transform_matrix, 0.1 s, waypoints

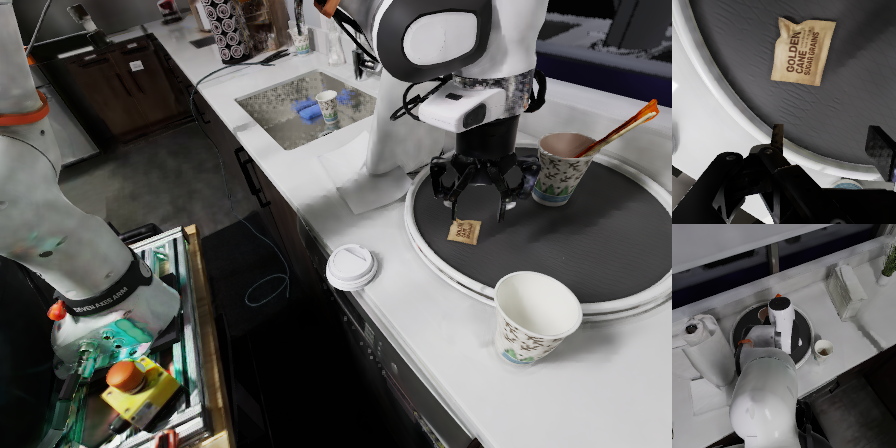R 583 -209 103, -2 -10 -100, 77 -64 4, 63. Camera 282 -495 476, 19 71 -68, 91 -39 -16
matrix: 0.639 0.769 -0.023 0.583 0.764 -0.638 -0.096 -0.209 -0.089 0.044 -0.995 0.103; gripper: 0.063

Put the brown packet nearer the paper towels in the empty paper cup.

matrix: 0.722 0.692 -0.018 0.595 0.691 -0.722 -0.036 -0.187 -0.038 0.014 -0.999 0.084; gripper: 0.064
